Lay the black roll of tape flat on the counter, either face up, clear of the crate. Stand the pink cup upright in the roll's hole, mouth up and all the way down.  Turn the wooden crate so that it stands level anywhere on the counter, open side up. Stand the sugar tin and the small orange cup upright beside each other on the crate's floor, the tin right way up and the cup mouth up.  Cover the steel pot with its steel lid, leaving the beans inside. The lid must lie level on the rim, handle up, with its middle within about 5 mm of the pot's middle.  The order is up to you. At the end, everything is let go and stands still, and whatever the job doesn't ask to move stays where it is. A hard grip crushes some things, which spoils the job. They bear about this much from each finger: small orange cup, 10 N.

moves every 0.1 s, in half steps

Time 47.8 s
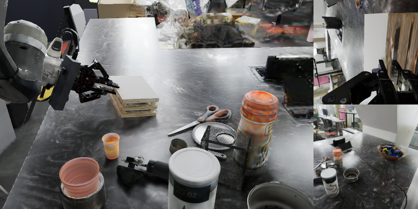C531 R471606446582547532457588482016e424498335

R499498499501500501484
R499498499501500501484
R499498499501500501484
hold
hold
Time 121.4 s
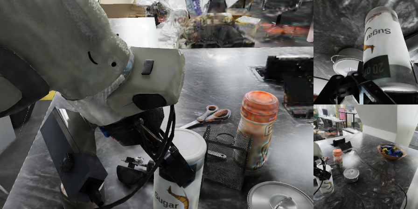C531 R507581339541587525450499586076e373489298

R444400563499492496490
R448414573499492496490
R461430571500494497490
R468444581500494497490
R475452588501494499490
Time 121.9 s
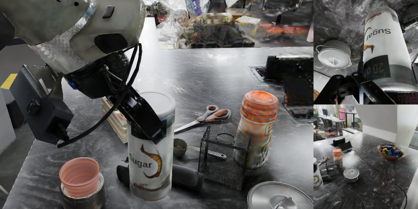C531 R497571351541587527445500583076e360494297

R482456589501494499490
R484460596501492499490
R487462602503492500490
R491464603503492500490
R494470609504492501490
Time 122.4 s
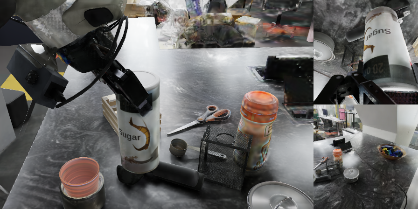C531 R491568365541587528440502580076e359494296

R498474616503492503490
R502476615504492504490
R505478620506492503490
R507480624506492503490
R508480620506492500490
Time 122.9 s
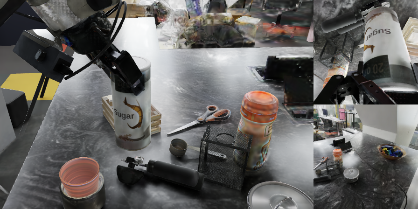C531 R487568381538587530435502576076e364492299

R508482623506492500490
R508482626506492500490
R509482622506492500490
R511486623506492500490
R515488622506494500490
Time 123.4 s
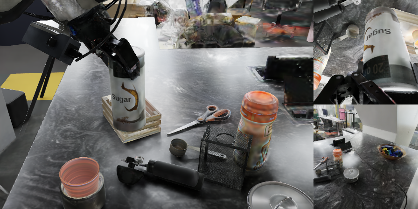C531 R483570398536588532431502572076e372489303

R516490614506494500490
R522486592506496500490
R526486582507498501490
R526484573507498499490
R526484571507498499490
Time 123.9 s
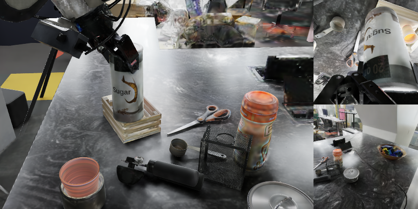C531 R482572410534588533428502569076e379487308

R522482566507498499490
R522482561507500499490
R523480556507500499490
R523478554507500499490
R523478554507500499490
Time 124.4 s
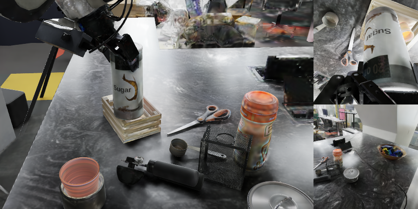C531 R481574415533588534427502568076e383486310

R523478554507500499490
R523478551507500499490
R523476545508502500490
R523476539508502500490
R524474535507502499490
